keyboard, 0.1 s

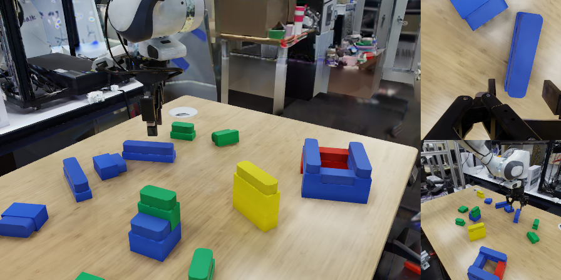R -128 339 773, -1 100 1, 3 -1 100, 58. Camera 432, 0 44 90, 100 0 0

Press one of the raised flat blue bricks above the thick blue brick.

> a1
